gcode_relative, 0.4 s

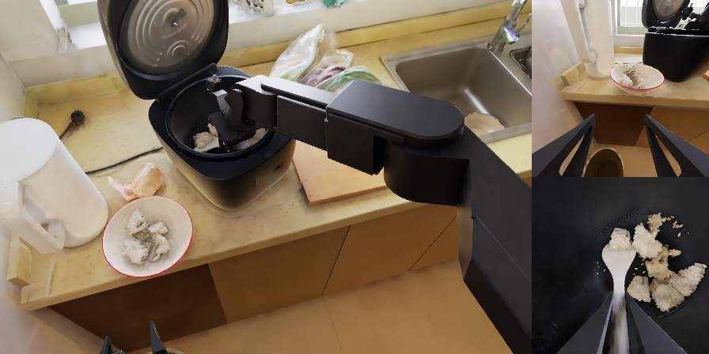R 640 12 129, 20 32 -93, 40 -89 -22, 16. L 307 253 89, 97 7 -24, 7 -100 0, 70. Camera 113 71 773, 54 -15 -83, -27 -96 0

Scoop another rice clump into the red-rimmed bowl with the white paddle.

T1 G91 G1 X0.1 Y-0.4 Z-0.9 A0.0 B0.0 C0.0 S0.0
T2 G91 G1 X0.0 Y0.0 Z0.0 A0.0 B0.0 C0.0 S70.4
